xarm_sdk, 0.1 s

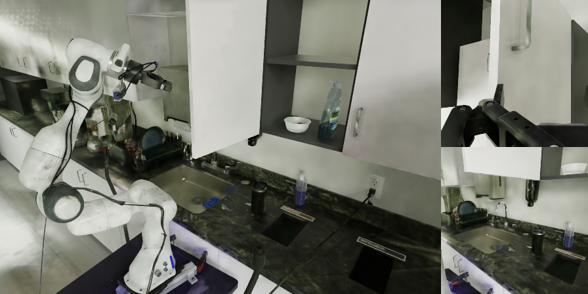R 119 -32 862, 63 -66 -41, 72 70 -1, 87. Camera -609 -746 1048, 76 52 -38, 57 -82 0
arm.set_servo_cartesian([119.3, -31.6, 861.8, -178.1, 65.9, 136.0])
arm.set_gripper_position(845)

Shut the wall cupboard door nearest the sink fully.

arm.set_servo_cartesian([203.5, -63.9, 845.3, -180.5, 63.6, 130.8])
arm.set_gripper_position(848)
